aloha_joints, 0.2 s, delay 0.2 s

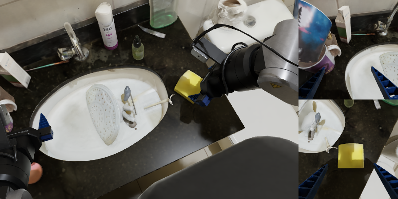R joints -16 -61 3 -133 119 -87 105, 359 -241 76, 39 21 -90, 49 -87 0, 101. L joints -7 11 7 -137 -164 -81 -88, 442 232 95, 81 -9 -58, -13 -99 -3, 101. Camera 136 19 739, 33 -15 -93, -41 -91 0
[-0.114, 0.184, 0.115, -2.394, -2.868, -1.422, -1.534, 1.00, -0.274, -1.066, 0.051, -2.317, 2.085, -1.524, 1.839, 1.00]

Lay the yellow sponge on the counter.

[-0.114, 0.184, 0.115, -2.394, -2.868, -1.422, -1.534, 1.00, -0.306, -1.061, 0.248, -2.188, 2.189, -1.358, 1.825, 1.00]
